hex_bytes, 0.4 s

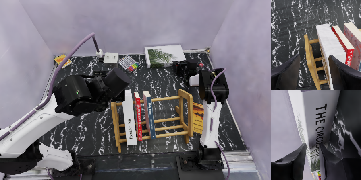R 257 796 747, -13 36 92, 3 93 -36, 21. L -90 491 334, 7 58 81, 100 0 -9, 50. Camera 830, -1 83 56, 100 2 0

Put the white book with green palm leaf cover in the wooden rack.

7E77F27E98027E77FBC9880280F8007FA7F880A7A1
